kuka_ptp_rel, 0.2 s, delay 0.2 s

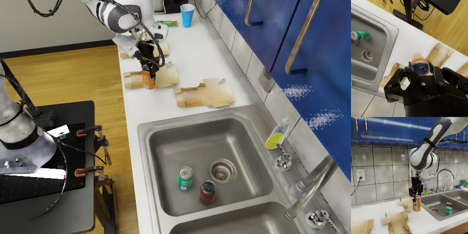R joints 14 5 9 -135 -2 140 -4, 470 200 163, 1 -1 -100, -44 90 -1, 58. Camera 407 -573 789, 14 62 -77, 97 -22 0

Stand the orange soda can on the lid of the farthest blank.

PTP_REL {A1 2.17, A2 1.73, A3 0.81, A4 2.43, A5 -1.03, A6 -1.01, A7 5.83}
GRIP(17.9)
